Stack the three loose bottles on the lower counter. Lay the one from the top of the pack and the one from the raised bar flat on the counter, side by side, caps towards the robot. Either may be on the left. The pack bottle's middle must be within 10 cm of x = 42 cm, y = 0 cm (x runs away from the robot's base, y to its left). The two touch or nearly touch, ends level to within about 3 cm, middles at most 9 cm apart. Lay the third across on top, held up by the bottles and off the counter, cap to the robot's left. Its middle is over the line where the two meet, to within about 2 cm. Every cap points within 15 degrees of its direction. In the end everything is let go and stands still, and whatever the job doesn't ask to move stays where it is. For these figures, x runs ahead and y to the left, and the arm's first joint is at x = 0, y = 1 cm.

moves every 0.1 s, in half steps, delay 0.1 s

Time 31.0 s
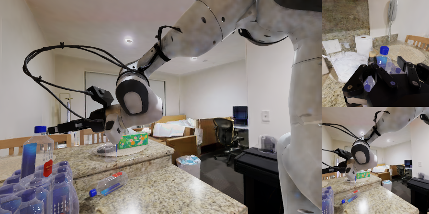C499 R413514358402517495494500600058e564446316

hold
R496498500
R490498501
R468500500
R448504499
R434506497
R426508498
R432510502
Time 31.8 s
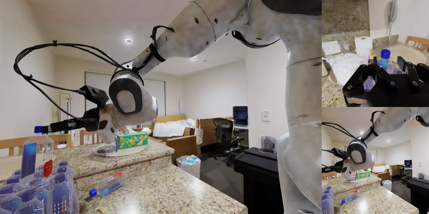C499 R407513357402517495494500600058e560447318

R440508503
R454506504
R466502506
R478500505
R486498503
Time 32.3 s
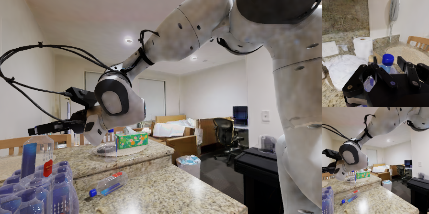C499 R398515357402517494494500600058e553449322

R492498502500500500460
R494498500500500500460
R496498500500500500460
R498498500500500500460
R498500500500500500463
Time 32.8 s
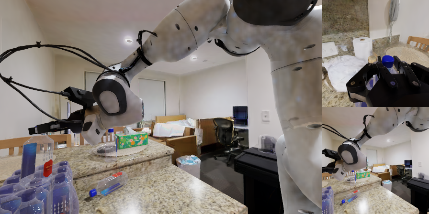C499 R397514357402517494494500600033e552449322

R500500500500500500471
R500500500500500500471
R500500500500500500471
R500494500
R500486500
R514458505
R530434508
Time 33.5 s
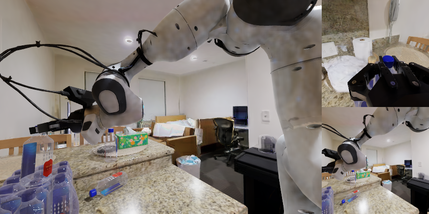C499 R396514357402517495495500600029e552449322

R577424518504496498490
R622420526508490496490
R664446533520478491490
R692474532529466486490
R706508523539452480490
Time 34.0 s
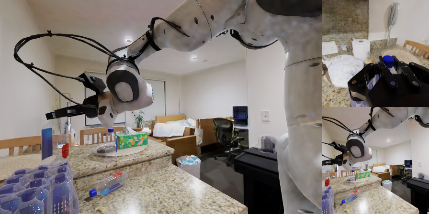C499 R407502364402520492490490599029e562447318

R707532517545444476490
R705552509547440472490
R699564506548438469490
R690574502550438469490
R684580502555436471490
